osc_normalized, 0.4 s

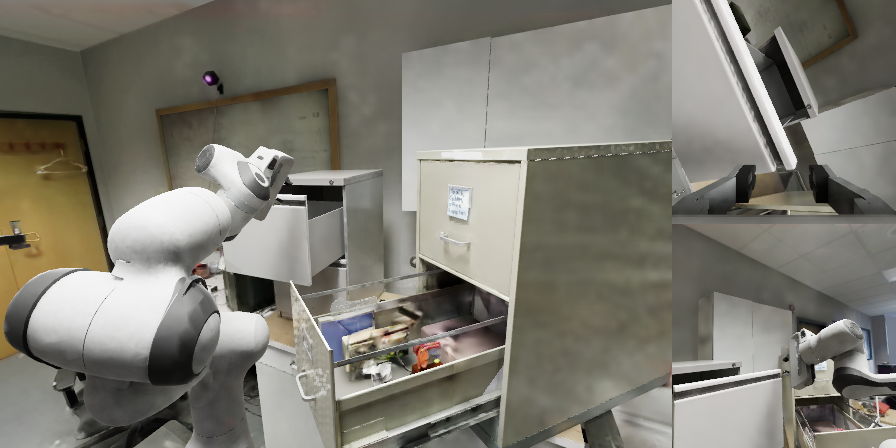R 351 74 670, 92 6 -39, 38 -36 85, 45. Camera -338 -563 783, 81 54 -23, 54 -84 -5

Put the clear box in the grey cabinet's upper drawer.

[0.135, -0.291, -0.281, 0.131, 0.338, -0.268, -0.13]
